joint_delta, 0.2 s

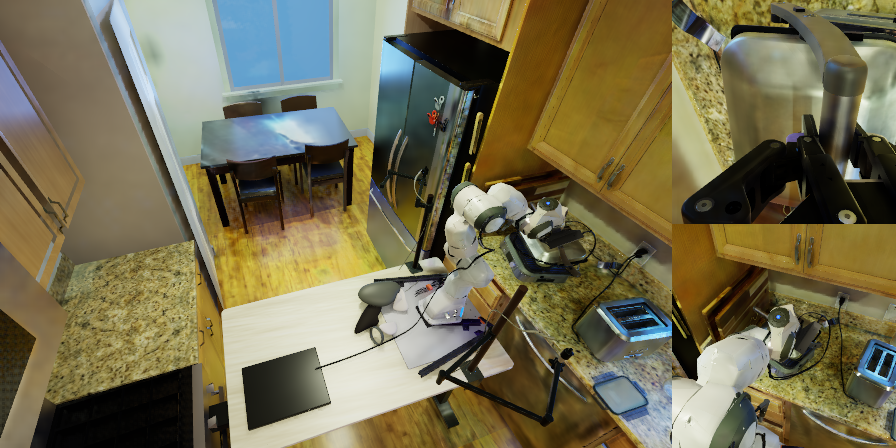R joints 2 -26 -2 -158 -2 167 -73, 502 4 271, 57 1 -82, -79 27 -55, 20. Camera -834 -745 1411, 23 70 -67, 95 -31 0

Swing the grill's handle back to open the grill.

R482551495548482582483480
